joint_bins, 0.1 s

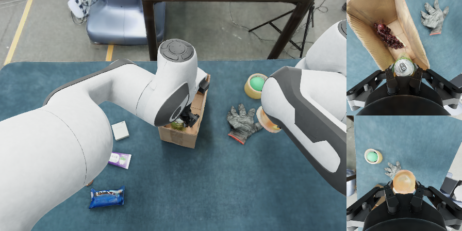R joints -30 3 27 -123 -2 126 26, 541 -290 248, 0 0 -100, -96 -28 0, 60. L joints -5 21 -21 -113 7 132 -37, 547 -11 161, -3 -4 -100, -60 -80 5, 55. Camera 255 -7 871, 39 2 -92, 6 -100 0

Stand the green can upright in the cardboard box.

128 128 128 128 128 128 128 61 127 129 128 129 129 127 127 45
